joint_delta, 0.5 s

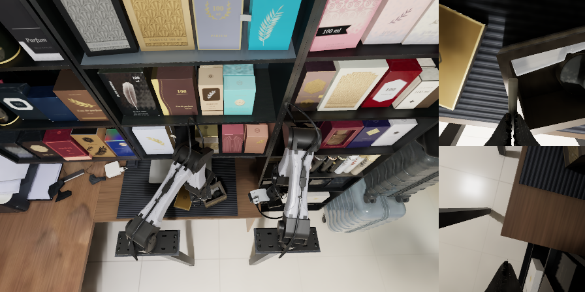R joints -7 150 40 12 -19 -112, 194 -203 223, -10 33 -94, 97 24 -2, 0. L joints -32 173 67 25 -6 -39, 265 83 113, 16 0 -99, 14 -99 2, 5. Camera -111 -24 1339, 47 1 -88, -2 -100 -2

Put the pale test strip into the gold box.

R500500500500500500501 L458502569432469455496
